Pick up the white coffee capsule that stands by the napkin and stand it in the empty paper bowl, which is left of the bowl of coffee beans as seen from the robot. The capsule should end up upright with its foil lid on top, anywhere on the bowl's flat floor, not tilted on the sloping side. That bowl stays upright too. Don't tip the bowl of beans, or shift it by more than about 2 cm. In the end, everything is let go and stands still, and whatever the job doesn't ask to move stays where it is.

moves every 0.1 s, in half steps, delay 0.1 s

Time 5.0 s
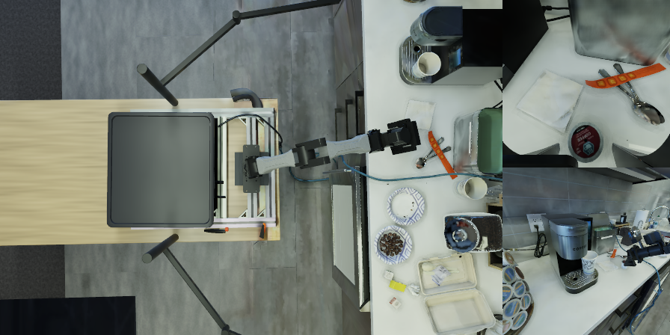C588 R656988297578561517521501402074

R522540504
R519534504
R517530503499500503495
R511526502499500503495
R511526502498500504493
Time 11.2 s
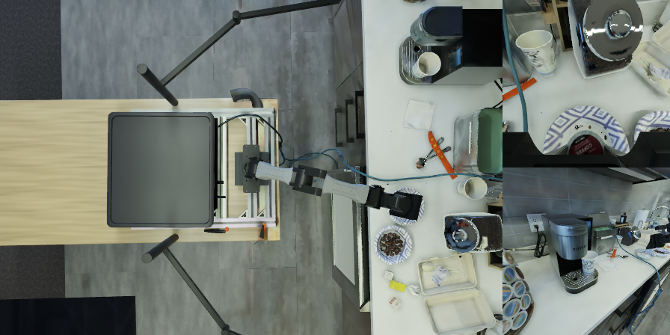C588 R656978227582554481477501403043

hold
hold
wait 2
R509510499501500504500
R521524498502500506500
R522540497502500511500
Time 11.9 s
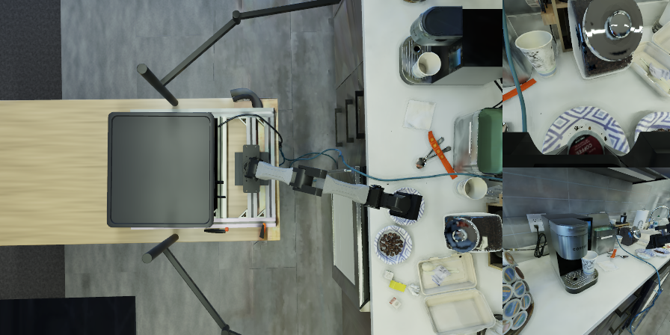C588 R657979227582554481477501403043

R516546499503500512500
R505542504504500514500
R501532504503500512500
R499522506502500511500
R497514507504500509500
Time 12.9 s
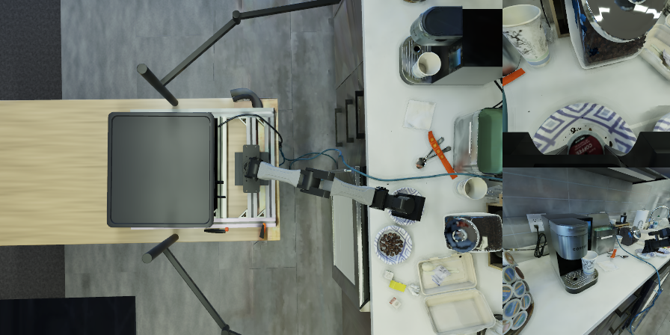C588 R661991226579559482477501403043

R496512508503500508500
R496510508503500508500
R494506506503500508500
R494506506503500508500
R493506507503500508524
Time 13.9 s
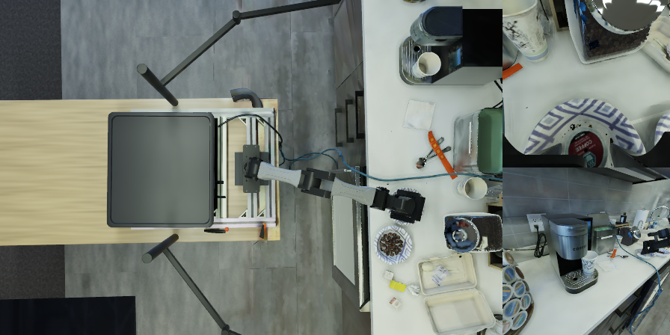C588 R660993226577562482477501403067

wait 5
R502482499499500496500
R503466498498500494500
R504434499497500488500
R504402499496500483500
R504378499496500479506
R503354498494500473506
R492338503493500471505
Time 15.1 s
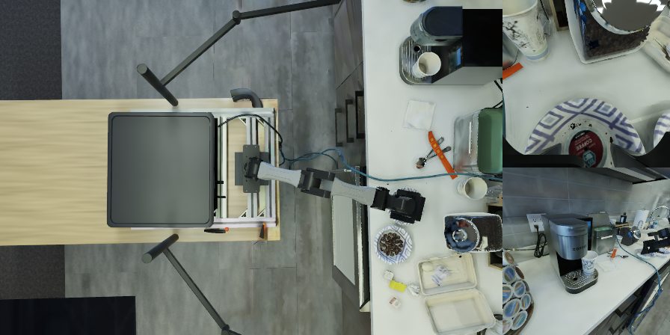C588 R660992226577562482477501403071

R492354503494500473500
R480368506493500476500
R474410508495500482500
R471442507497500488500
R477452506497500488500
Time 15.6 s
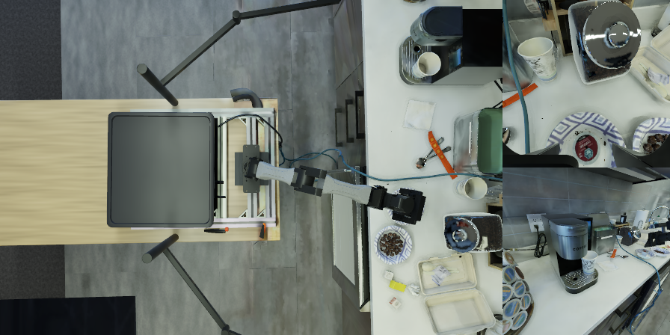C588 R658975227582554481477501403074

R483446504497500485500
R483436504495500482500
R485424503496500479500
R491420504494500477500
R498422501494500477500
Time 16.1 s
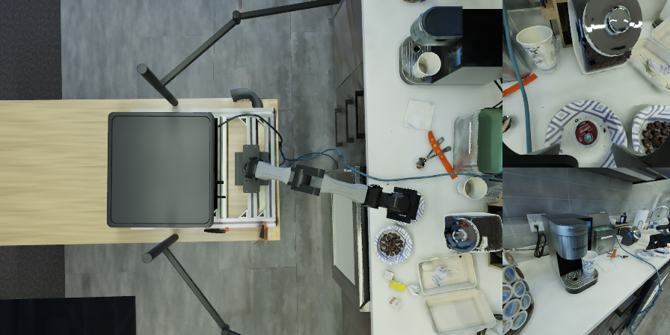C588 R653977228580556481477501403074

R501428502496500479500
R502436499495500482500
R500440500496500483500
R498440501496500483500
R500444500497500485500
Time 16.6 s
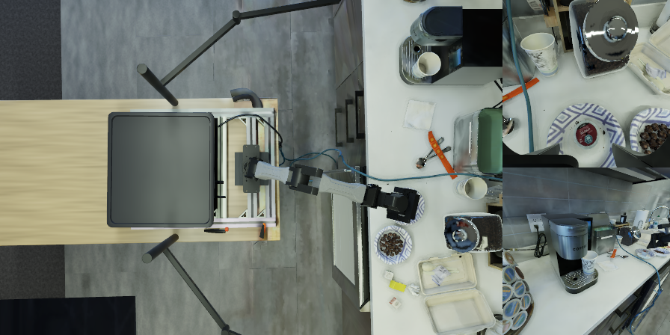C588 R653975228582554481477501403074

R502452499497500488500
R504472499497500492500
hold
R498514501
R497518499
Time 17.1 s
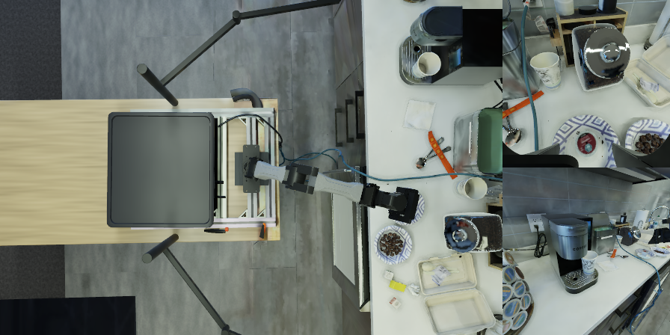C588 R654966228586546480477501403074

R497518499
R497518499
R497518499
R497518499
R497516499
R497516499
R497516499
R497516499
R497516499
R498516501
R497516499
R497516499
R498514501
R498512501
R498508501
hold
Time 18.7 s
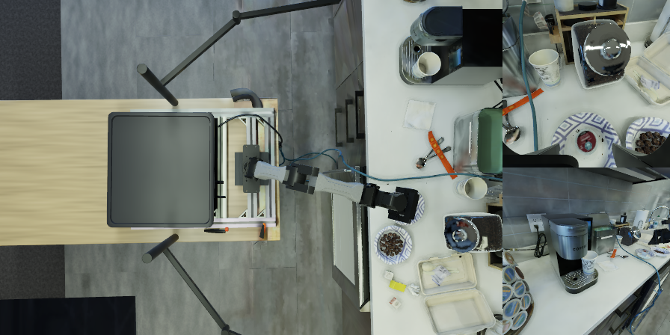C588 R653967228586547480477501403074

hold
hold
hold
hold
hold
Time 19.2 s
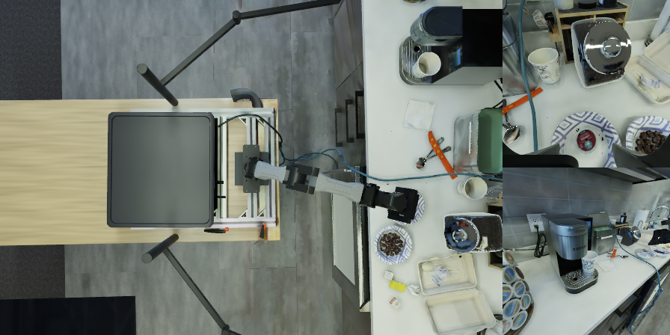C588 R653968228585548480477501403074

done
